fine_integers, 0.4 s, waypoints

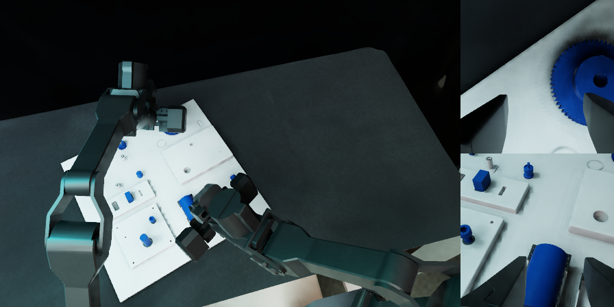R 296 12 103, 69 48 -55, 57 -82 1, 30. L 560 81 57, 47 -15 -87, -29 -96 1, 40. Camera 20 -1 807, 47 -10 -88, -23 -97 -2
29641,1226,10347,-24259,-7704,-13081,3029,55977,8120,5718,29252,-4341,7711,4022

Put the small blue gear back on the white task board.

29617,1199,10307,-24294,-7684,-13045,2986,53210,17918,5339,30118,-2077,7417,4220
